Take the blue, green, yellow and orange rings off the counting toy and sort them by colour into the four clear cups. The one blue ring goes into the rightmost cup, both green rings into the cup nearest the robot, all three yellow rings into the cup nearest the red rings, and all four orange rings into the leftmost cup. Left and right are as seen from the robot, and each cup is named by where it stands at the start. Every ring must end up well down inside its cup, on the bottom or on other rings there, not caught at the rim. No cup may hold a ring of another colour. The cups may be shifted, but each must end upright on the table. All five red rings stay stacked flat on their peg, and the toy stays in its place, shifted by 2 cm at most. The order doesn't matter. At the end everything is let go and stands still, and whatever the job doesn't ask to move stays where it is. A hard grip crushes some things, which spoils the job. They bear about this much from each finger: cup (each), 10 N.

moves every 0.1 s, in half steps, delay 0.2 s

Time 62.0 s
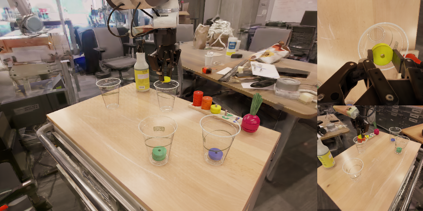C528 R505559405500600500574500568036e436454314

R505572512
R505554512
R503538509
R503524509
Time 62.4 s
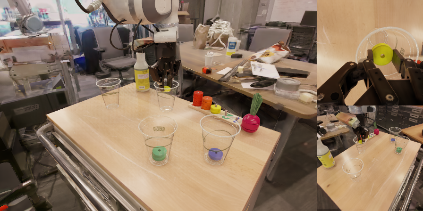C528 R506568405500600499573500568036e438457316

R503514509
R501510509
R501508509
R502508507501500502514
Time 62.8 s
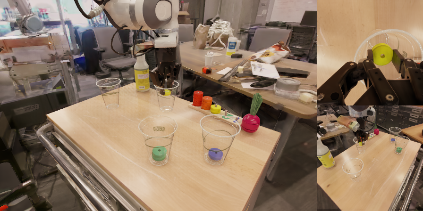C528 R506570405500600499573500568036e438458317

R502510507501500502507
R502510507501500502506
R502508507
R501504509
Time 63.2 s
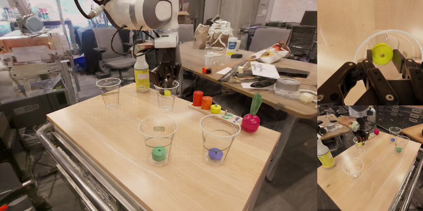C528 R506570405500600499573500568043e438458317

R501502509
R501498509
R500498506
hold
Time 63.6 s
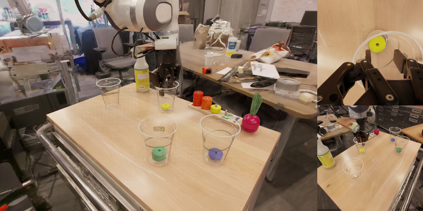C528 R506571406500600500574500568042e439459318

hold
hold
R499484498
R499468498
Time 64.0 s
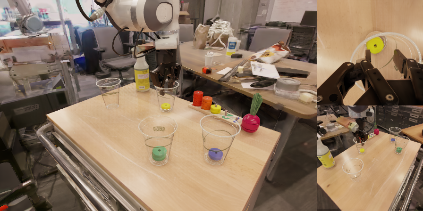C528 R507570407500600501574499567042e439459318

R497442497
R494418494
R518416482498498501505
R542420473498498501505
R556436467
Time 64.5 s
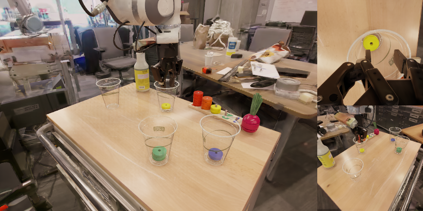C528 R508563408500600501574499567043e439458317

R572460462498500501507
R581480462497500503507
R585494468495500503505
R565502478
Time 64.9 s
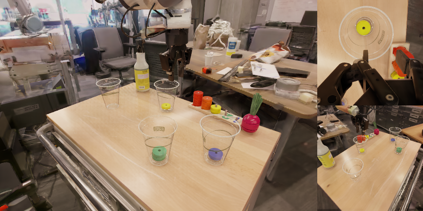C528 R518555404501600502574498567054e442458315

R568508483496498501506
R571510486496498501506
R583508482498498501505
R565504485
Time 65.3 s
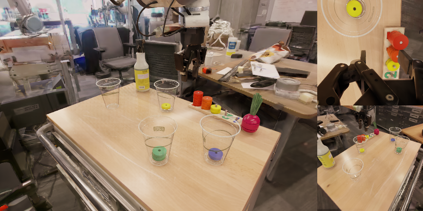C528 R529556401500600501574499567061e447463315

R568518483498498501508
R567530485496498501508
R574540485496498501508
R569560488
